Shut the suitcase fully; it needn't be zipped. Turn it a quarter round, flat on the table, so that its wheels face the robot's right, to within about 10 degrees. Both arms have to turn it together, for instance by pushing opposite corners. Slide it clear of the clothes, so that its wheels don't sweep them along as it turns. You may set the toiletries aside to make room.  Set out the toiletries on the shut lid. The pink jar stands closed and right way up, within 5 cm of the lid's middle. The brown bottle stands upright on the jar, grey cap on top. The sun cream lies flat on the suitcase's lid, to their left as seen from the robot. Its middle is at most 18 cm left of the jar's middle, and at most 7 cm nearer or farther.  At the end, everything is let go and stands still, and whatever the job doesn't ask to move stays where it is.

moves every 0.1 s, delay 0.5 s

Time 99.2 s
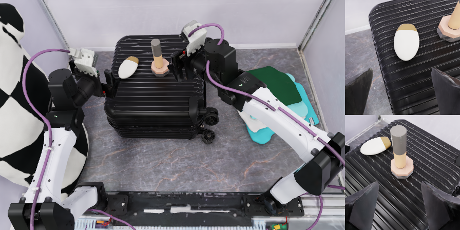C560 R502652387438521575577500564064 L442666386535525590593499464086

hold
hold
hold
hold
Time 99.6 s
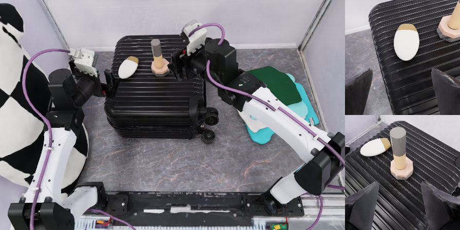C560 R502652388438521575577500564064 L442666386535525590593499464086

hold
hold
hold
hold
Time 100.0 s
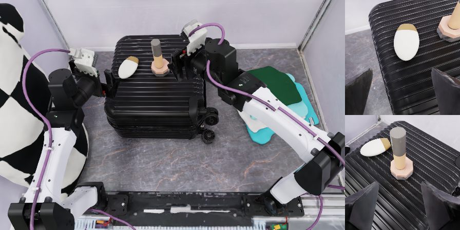C560 R502652388438521575577500564064 L442666386535525590593499464086

hold
